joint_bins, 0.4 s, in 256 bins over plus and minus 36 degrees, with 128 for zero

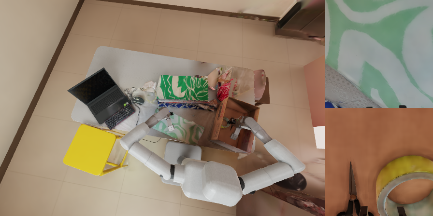R joints 115 55 -132 -97 -14 -34 58, 436 -304 66, 13 -3 -99, 29 96 1, 35. L joints -112 64 126 -104 10 -24 -55, 423 268 70, 17 -14 -98, -42 88 -20, 32. Camera 149 284 1251, 27 5 -96, 16 -99 0

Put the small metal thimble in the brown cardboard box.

128 128 128 128 128 128 128 128 124 161 132 126 200 70 165 135
